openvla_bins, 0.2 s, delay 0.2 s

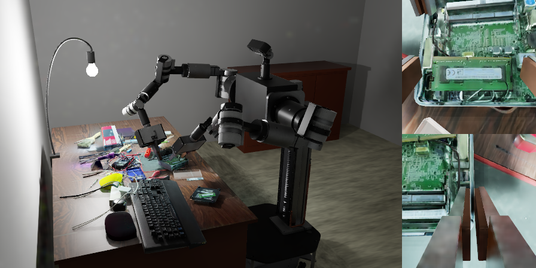R -205 120 1949, 38 92 -12, -75 23 -62, 3. L -117 113 1918, -50 56 66, 74 -12 66, 69. Camera 824, 0 -94 -34

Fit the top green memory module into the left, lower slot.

128 128 128 128 128 128 0 129 129 128 128 127 129 238
